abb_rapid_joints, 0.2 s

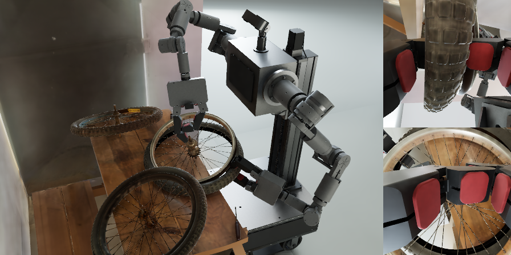R joints 23 94 146 68 -38 53 -20, 335 42 171, -1 34 -94, 94 -32 -13, 0. L joints -46 -91 80 -75 -128 90 48, 211 140 62, 63 -74 23, -1 29 96, 1. Camera 866 1477 1285, -28 -78 -56, -94 34 0
T_ROB_R: MoveAbsJ [23.3,94.0,145.6,68.3,-38.1,53.2,-19.7], vmax, fine, tool0;
T_ROB_R: g_MoveTo 0.0;
T_ROB_L: MoveAbsJ [-45.8,-91.0,80.5,-74.9,-127.6,90.0,48.1], vmax, fine, tool0;
T_ROB_L: g_MoveTo 1.1;

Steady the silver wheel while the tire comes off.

T_ROB_R: MoveAbsJ [22.6,94.2,146.0,67.1,-37.9,54.1,-20.5], vmax, fine, tool0;
T_ROB_L: MoveAbsJ [-45.8,-91.0,80.4,-74.8,-127.5,89.8,48.1], vmax, fine, tool0;
T_ROB_L: g_MoveTo 0.0;
